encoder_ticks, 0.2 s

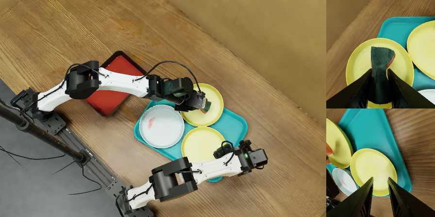R joints -28 118 88 -62 -22 -14, 366 -379 76, 16 32 -93, -20 -91 -35, 28. L joints -42 137 104 -13 2 18, 457 -171 73, 48 -51 -71, -83 -52 -19, 34. Camera 67 -370 1301, 22 22 -95, 70 -71 0
1726,3389,3048,1340,1802,1886,28,1572,3607,3234,1896,2076,2258,34

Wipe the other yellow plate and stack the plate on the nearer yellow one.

1787,3458,3141,1313,1785,1873,28,1574,3590,3233,1897,2068,2259,0
